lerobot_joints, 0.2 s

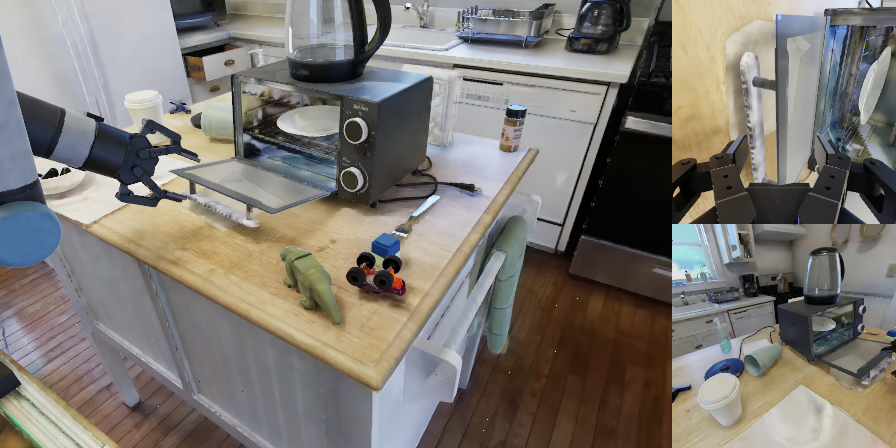R joints -191 -61 159 -241 -100 -94, 413 10 96, 74 -33 -59, 61 -5 79, 60. Camera 2 -557 419, 70 45 -55, 53 -85 -2
{"j1.pos": -191.2, "j2.pos": -61.5, "j3.pos": 159.4, "j4.pos": -240.7, "j5.pos": -100.1, "j6.pos": -94.0, "grip.pos": 70}

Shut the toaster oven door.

{"j1.pos": -190.8, "j2.pos": -52.7, "j3.pos": 158.1, "j4.pos": -248.1, "j5.pos": -100.4, "j6.pos": -93.8, "grip.pos": 71}
